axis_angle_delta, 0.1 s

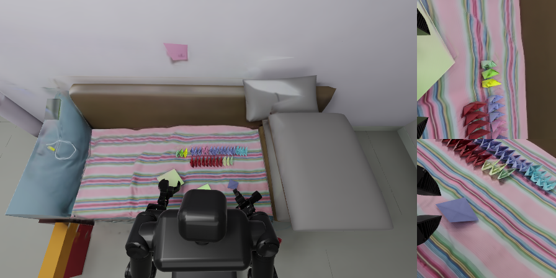R 286 -227 97, 68 14 -72, -53 -60 -60, 25. L 366 225 125, 80 -12 -58, -14 -99 1, 94. Camera -15 -11 1489, 46 -1 -89, -1 -100 1

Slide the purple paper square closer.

right position: 0.7 -0.6 -0.9; rotation: 0.68 0.32 -0.67 13.4; gripper: 2.5
